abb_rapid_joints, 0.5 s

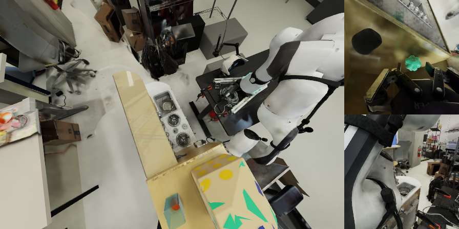R joints 20 51 24 -111 26 208 -39, 593 442 281, 55 43 -72, -62 79 -1, 65. Camera 761 194 986, -9 -26 -96, -93 36 -1
MoveAbsJ [19.8,51.5,24.2,-111.4,25.7,207.9,-38.7], vmax, fine, tool0;
g_MoveTo 65.0;

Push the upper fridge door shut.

MoveAbsJ [16.4,45.2,26.9,-122.0,25.2,210.3,-36.9], vmax, fine, tool0;
g_MoveTo 65.6;
